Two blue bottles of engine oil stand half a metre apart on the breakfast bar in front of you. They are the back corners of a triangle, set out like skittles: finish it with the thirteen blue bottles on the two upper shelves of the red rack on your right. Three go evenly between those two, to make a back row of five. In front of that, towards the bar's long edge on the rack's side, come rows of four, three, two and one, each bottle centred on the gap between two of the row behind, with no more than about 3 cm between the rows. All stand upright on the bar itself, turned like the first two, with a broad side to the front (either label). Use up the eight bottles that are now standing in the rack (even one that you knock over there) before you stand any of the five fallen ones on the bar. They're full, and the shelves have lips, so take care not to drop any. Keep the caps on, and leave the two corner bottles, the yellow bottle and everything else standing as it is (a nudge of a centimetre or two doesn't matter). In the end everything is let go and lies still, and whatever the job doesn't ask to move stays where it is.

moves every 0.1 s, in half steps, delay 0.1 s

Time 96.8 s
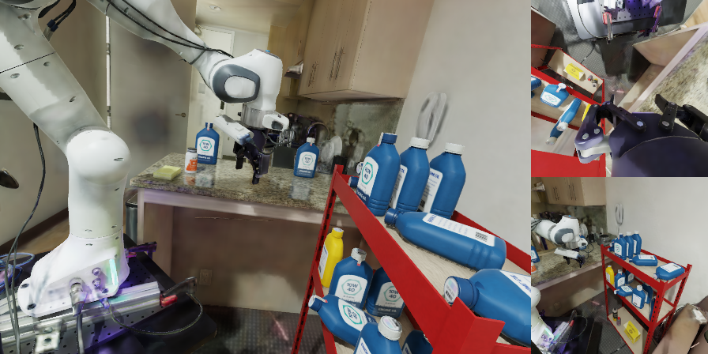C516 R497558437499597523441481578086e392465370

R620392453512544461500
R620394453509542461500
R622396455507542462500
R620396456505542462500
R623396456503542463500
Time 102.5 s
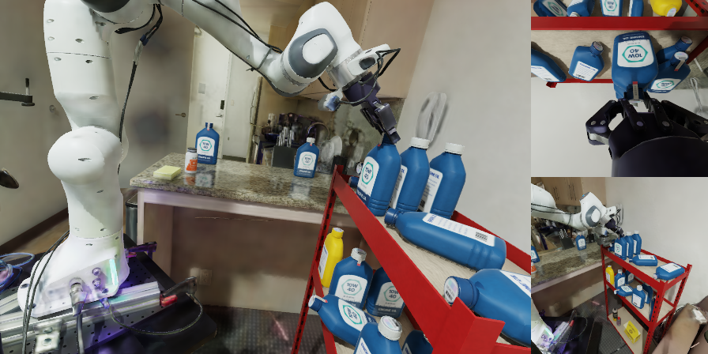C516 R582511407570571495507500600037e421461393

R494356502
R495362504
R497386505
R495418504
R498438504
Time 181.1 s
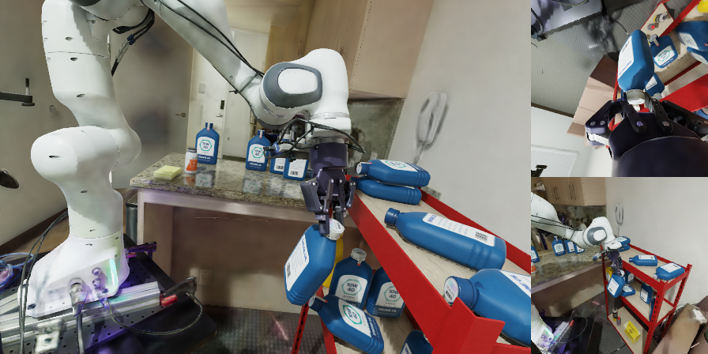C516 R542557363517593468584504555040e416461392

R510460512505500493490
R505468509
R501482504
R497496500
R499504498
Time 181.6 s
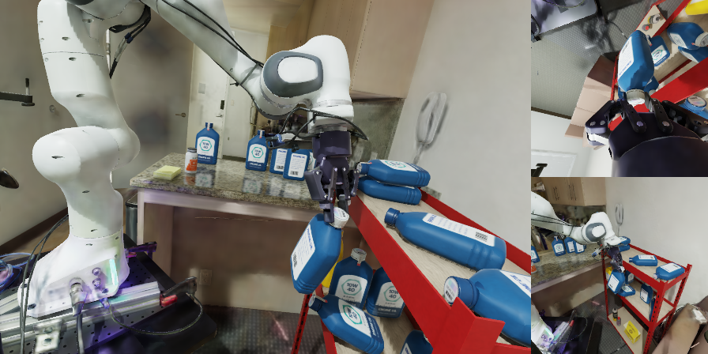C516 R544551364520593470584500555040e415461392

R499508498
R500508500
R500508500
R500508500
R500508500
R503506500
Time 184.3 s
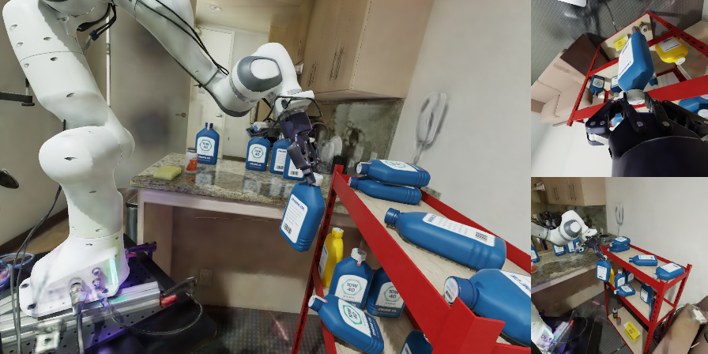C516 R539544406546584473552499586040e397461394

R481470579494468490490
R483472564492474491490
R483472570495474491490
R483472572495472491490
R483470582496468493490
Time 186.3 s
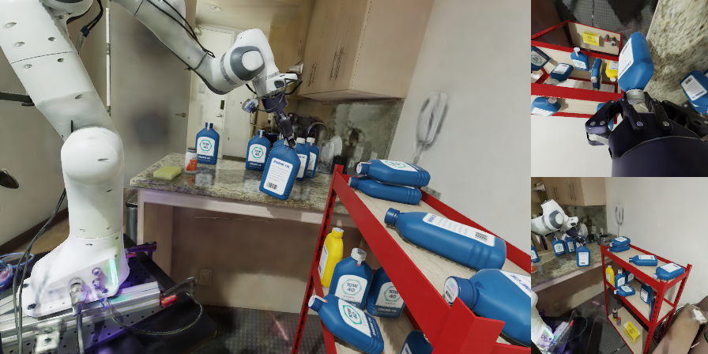C516 R527531463551586508485499599040e398461389

R495480596496476508490
R497482584496480508490
R497484586498482507490
R498484588497482505490
R496484598498480504490
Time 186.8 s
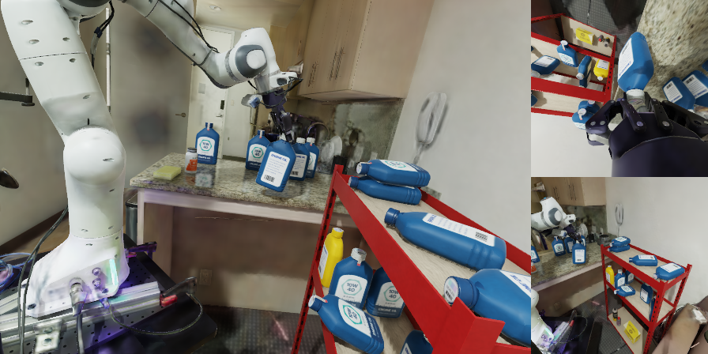C516 R525529479546588514470500596040e404461393

R497486584498484504490
R497488586500486503490
R497488589498486501490
R496488598498486501490
R497490584498488501490
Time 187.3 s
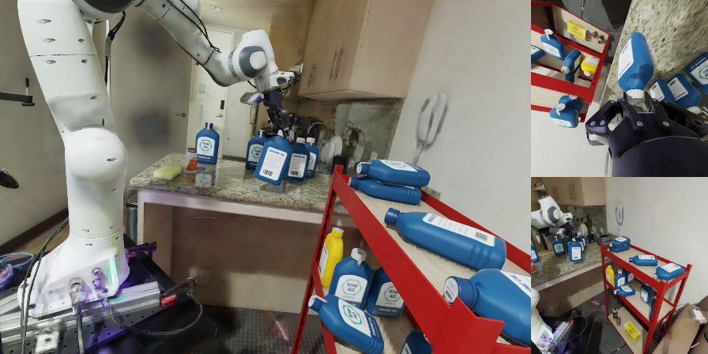C516 R522528493544588519461500592040e409461397

R498490588500490500490
R500492589500490497490
R499490598502490496490
R502492582500494494490
R503492587502496493490
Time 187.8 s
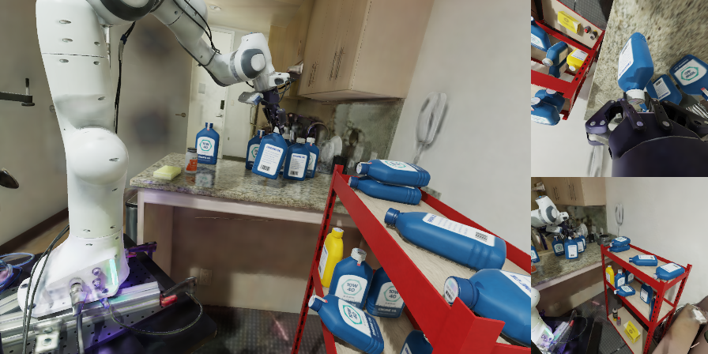C516 R519528510543587523453499588040e415461403

R507492591505498490490
R506492603507498489490
R507492589507498489490
R505494593507500489490
R506494597508500488490
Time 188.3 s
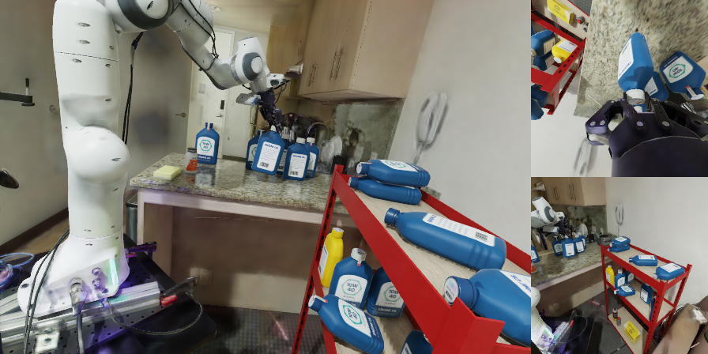C516 R517528523545585526449500586040e419462408

R505492605510500487490
R506492587509500489490
R511498590509502489490
R513504593509502489490
R518504589508502488490
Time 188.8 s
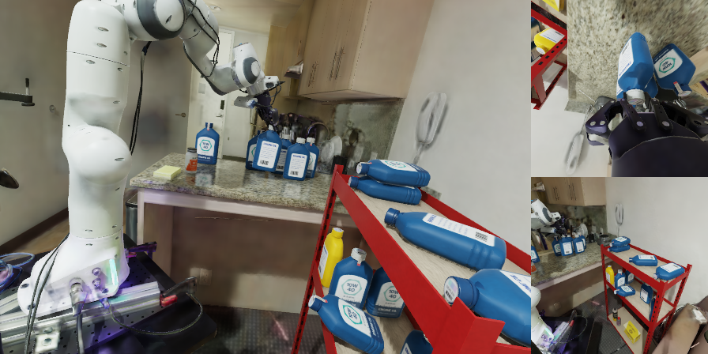C516 R515528537549582530448501585040e424465414

R522514591508502491490
R528518586508504494490
R531518576506504495490
R528522560506504498490
R525524545505504496490
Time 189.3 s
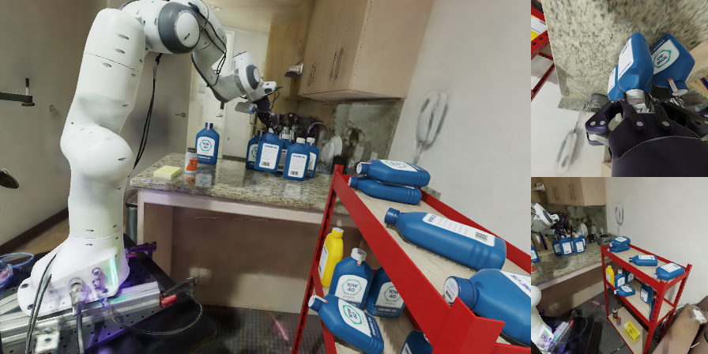C516 R516533549552580531447501585040e431469422

R521522532505504496490
R518516524505502496490
R515508521505502496490
R514506517505502496490
R514504514505504496490
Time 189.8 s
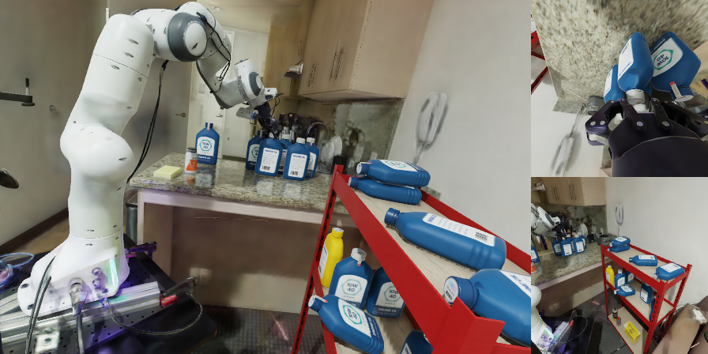C516 R517538553551580531447501585040e434471426

R513508512505504496490
R513510512506504495490
R512510511505504496490
R511508509505502496490
R508508509
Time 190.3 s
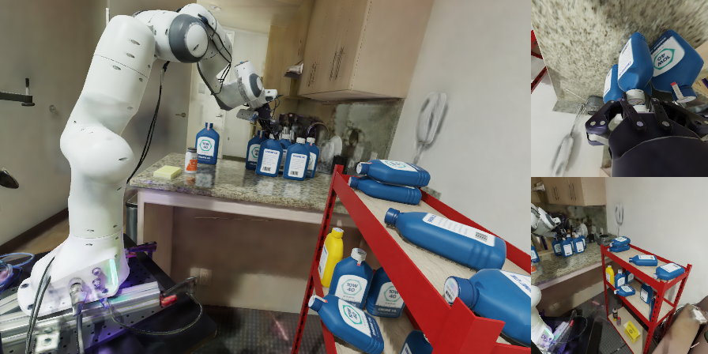C516 R518539553552579532448500585040e435472426

R508508509
R508508506
R508508506
R507508505
R504508505
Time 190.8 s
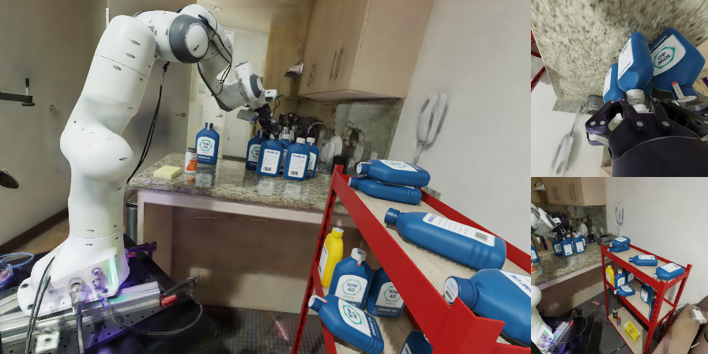C516 R519539554553578532448500585040e435472427

R501508502
R501508502
R500508500
R500508500
R500508500
R500508500
R500508500
R500508500
R500508500
R500508500
R500508500
R500508500
R499506498498502501534
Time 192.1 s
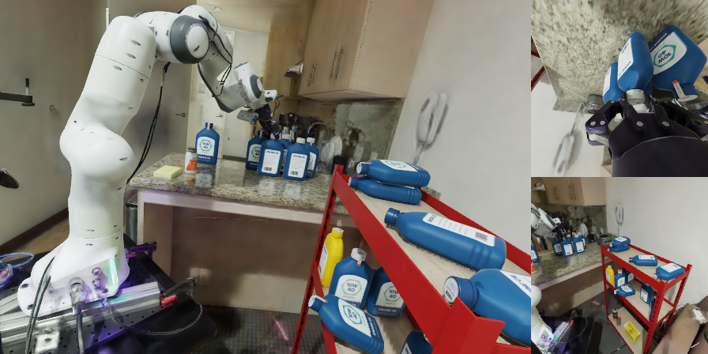C516 R519539554554578533448500586040e435472427

R499504498498502501534
R499502498498502501534
R500496497497500500527
R487466488499500498519
R472440479499500498510
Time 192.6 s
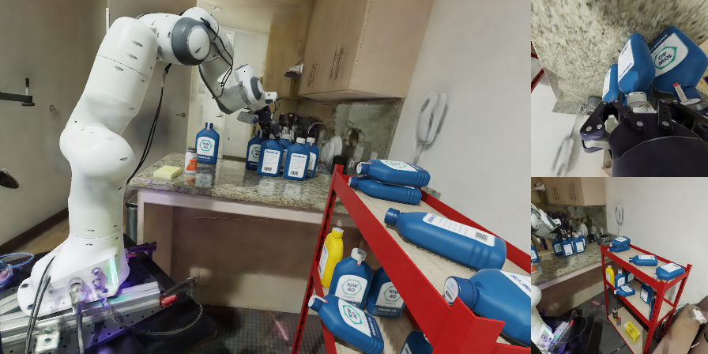C516 R519541555553578532449499586072e435472427

R462422449500506497500
R455412415499512496500
R465444388497518497500
R478478372497522497500
R494510363497526497500
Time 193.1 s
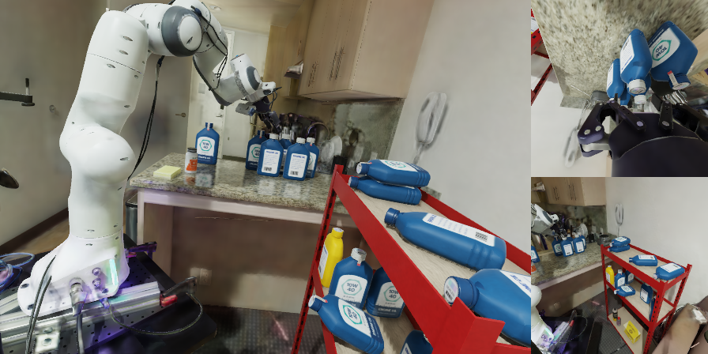C516 R517531550557576532453498588073e431469423

R498518386497520497500
R502522391498520494500
R503520392499520493500
R508522386501522492500
R502514404500516494500
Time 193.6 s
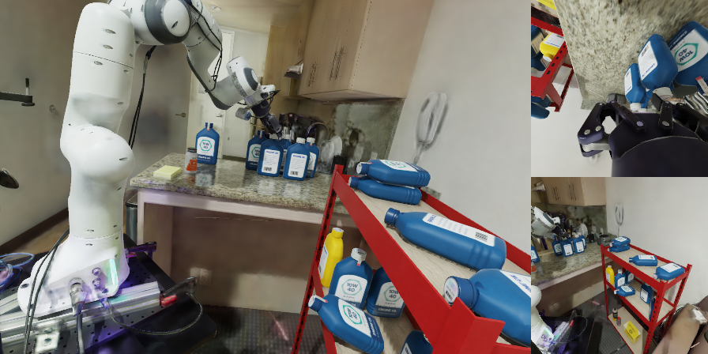C516 R521536534562575523466500594073e426466416

R503512401500516494500
R503512398502518493500
R508516389501520492500
R502512407502516493500
R502514404502516493500
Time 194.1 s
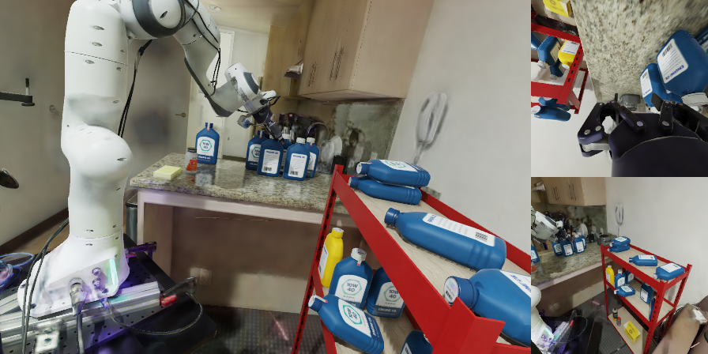C516 R525541520567572515478500597073e424464412

R503514401501518492500
R508518391501520492500
R502512409499516493500
R504512405499516493500
R504512402499518493500
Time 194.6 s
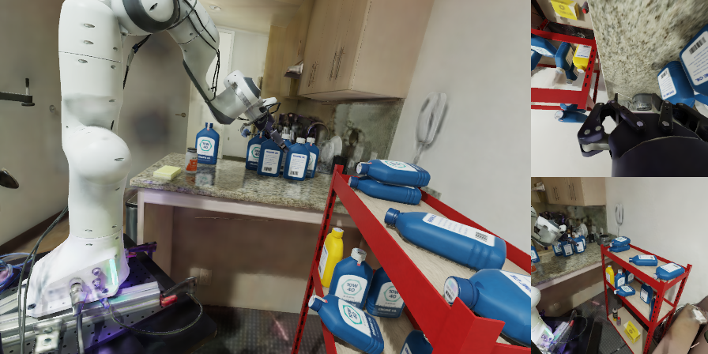C516 R530546506571570508489500599073e422463408

R510516392501520492500
R505510407499518493500
R505512404499518493500
R505512404498518491500
R509516393498522491500
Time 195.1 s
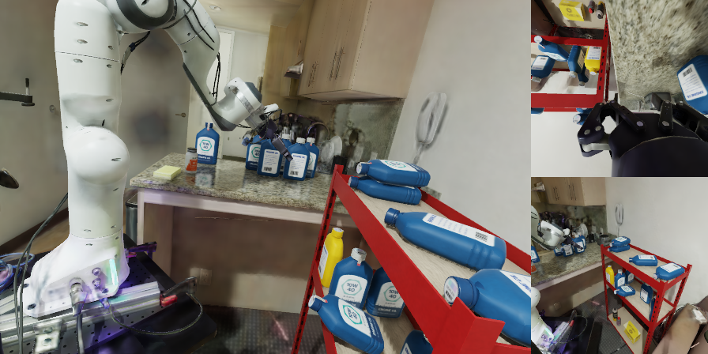C516 R534551493574567501500499600073e421462406

R503510408496518493500
R505510404496518493500
R508510401495520491500
R512512390495522491500
R506508408495518491500
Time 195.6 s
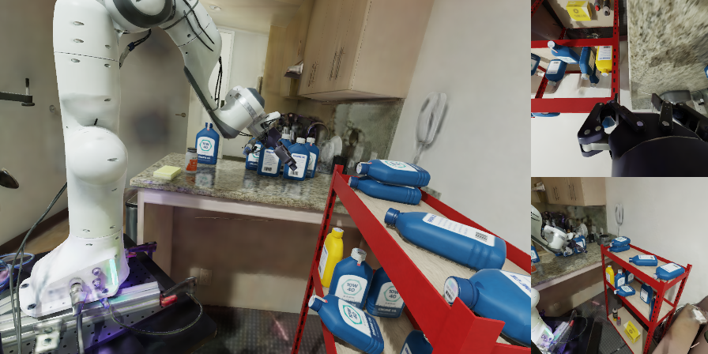C516 R539556480576565493511499599073e422462405

R508508407495518491500
R511510404495518491500
R514514396495520491500
R510510413495516494500
R513514413494516492500
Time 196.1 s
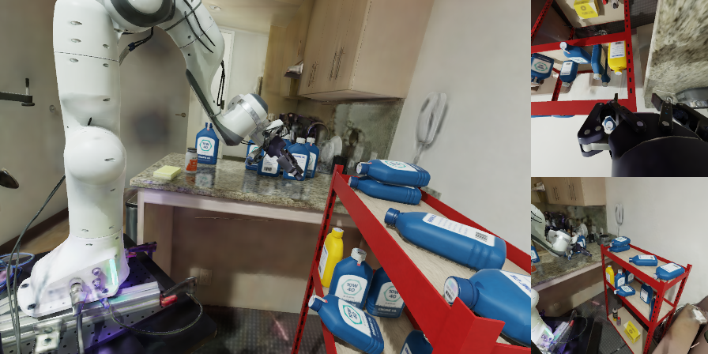C516 R544560466577561484521499598073e423462404

R516520413494516490500
R522526405494518490500
R516522423495514491500
R522526424495514491500
R526530426492514488500
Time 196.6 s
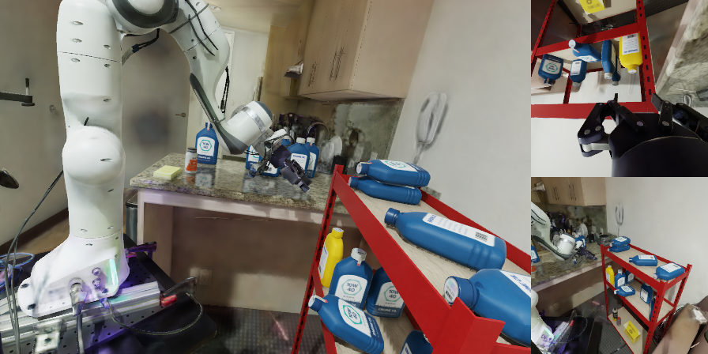C516 R549565453578557476530499595073e426463404

R531536419491514486500
R523530434494512490500
R528534437492510488500
R534536438491510484500
R544540434490510482500
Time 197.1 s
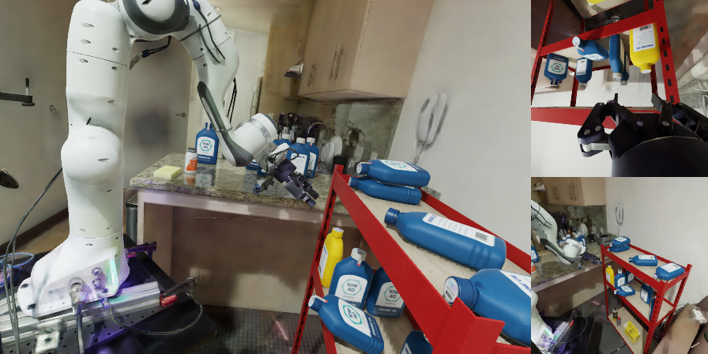C516 R555573441580551470536499593073e432465406

R537532448493508485500
R541538452491508484500
R546540456490506482500
R549546453490506479500
R543540461491506484500
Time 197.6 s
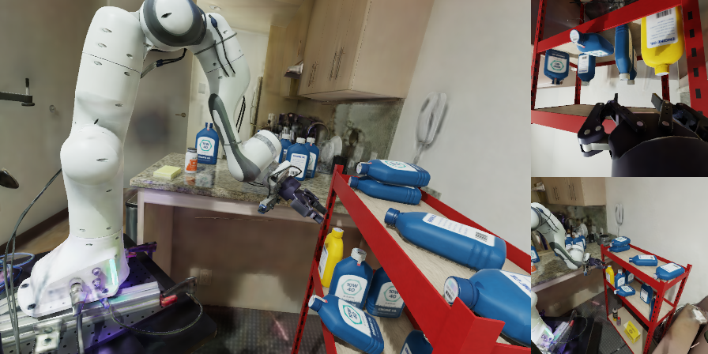C516 R562581432583542464540500592073e441469410

R540536466493504485500
R536528472493504485500
R532520476493502485500
R527516477492502488500
R523512481494502490500
